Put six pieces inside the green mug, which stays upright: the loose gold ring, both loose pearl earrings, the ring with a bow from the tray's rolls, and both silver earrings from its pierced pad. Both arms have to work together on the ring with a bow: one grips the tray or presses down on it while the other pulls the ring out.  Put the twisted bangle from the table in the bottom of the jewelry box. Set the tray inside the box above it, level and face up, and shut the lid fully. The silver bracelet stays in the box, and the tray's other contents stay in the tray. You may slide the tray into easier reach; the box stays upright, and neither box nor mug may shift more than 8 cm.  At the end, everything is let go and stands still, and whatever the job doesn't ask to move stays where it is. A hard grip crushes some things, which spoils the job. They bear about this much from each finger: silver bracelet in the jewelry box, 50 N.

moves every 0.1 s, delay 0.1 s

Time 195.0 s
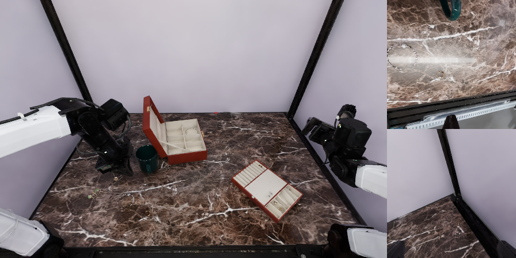C540 R616608385527519594591527468097 L451625341536593496592465520001

L510528490498483509517
L507537490497478513507
L505540492497475515510
L505541495498473516506
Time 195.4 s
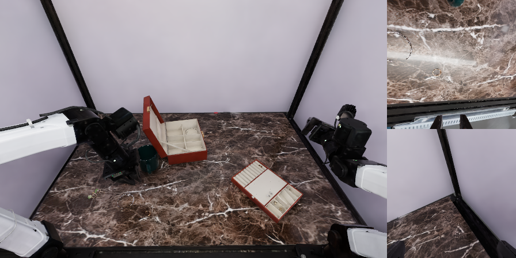C540 R616608385527519594591527468097 L456630336532595497591471530020

L504544496498472517509
L503546495498471518506
L501545496498474516509
L498542498499477514506
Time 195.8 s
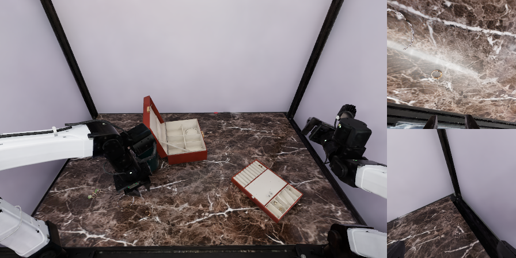C540 R616608385527519594591527468097 L460640333520598500585483549030

L495538499500481513500
L494533500500485511500
L493525500500490509500
L491524501500493508500
